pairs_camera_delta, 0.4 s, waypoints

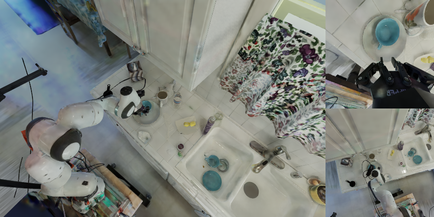R -144 44 1239, 16 42 89, 98 -17 -10, 36. Camera 1438, 0 -45 -89

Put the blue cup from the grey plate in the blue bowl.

position x=-50 y=-78 z=+10 rotation rx=-1.1 ry=-1.3 rz=-0.9 grip=-1
